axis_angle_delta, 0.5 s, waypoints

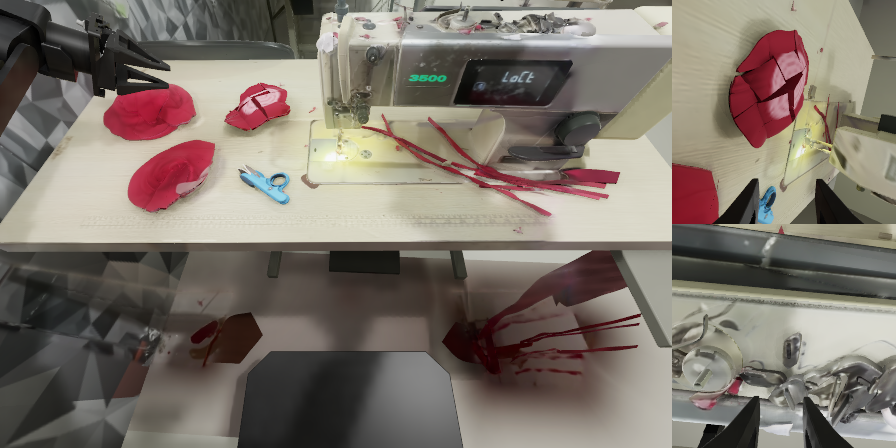R 626 -185 260, -1 0 -100, 7 -100 -1, 23. L 681 334 125, 29 -80 -53, 18 -50 85, 30. Base. Camera 219 27 399, 50 1 -86, 0 -100 -1

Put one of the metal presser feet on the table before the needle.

right position: 1.2 -0.9 0.1; rotation: -0.09 0.41 -0.91 1.9; gripper: 2.4
left position: 0.0 0.0 0.0; rotation: 0.78 0.15 0.60 0.3; gripper: 3.0
